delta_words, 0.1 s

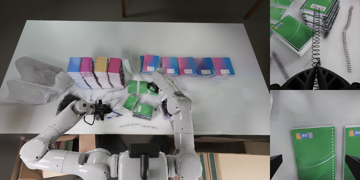R 195 1170 507, 1 100 3, -99 1 13, 90. L -162 1079 284, 65 75 13, 20 0 -98, 11. Camera 1235, 1 92 39, 100 -2 0

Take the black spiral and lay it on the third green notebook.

R left 2 up 64 near 5 cw 5 open 1 L right 49 up 1 away 31 tipnear 1 cw 5 tipleft 2 close 11
